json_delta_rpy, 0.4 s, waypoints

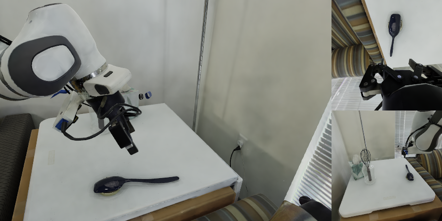R 656 -53 154, 31 -30 -90, 70 71 1, 88. Camera 310 -354 477, 77 46 -44, 54 -84 6

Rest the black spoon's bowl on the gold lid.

{"arm": {"position": {"x": 2.1, "y": -1.7, "z": 0.0}, "rotation": {"roll": -0.3, "pitch": -0.2, "yaw": -0.2}}}
